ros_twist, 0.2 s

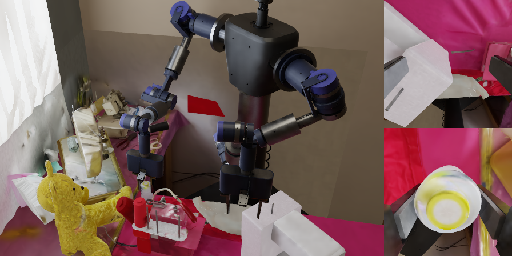R 493 -41 83, 6 6 -100, 58 -81 -1, 50. L 410 486 334, 0 1 -100, 69 -73 -1, 90. Camera 1116 1241 1359, -46 -69 -56, -83 56 0

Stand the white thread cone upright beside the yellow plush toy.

right_twist: {linear: {x: -0.008, y: 0.001, z: -0.013}, angular: {x: 0.00, y: 0.00, z: 0.00}}
right_gripper: {position: 0.036}
left_twist: {linear: {x: 0.000, y: 0.000, z: 0.000}, angular: {x: 0.00, y: 0.00, z: 0.00}}
left_gripper: {position: 0.090}
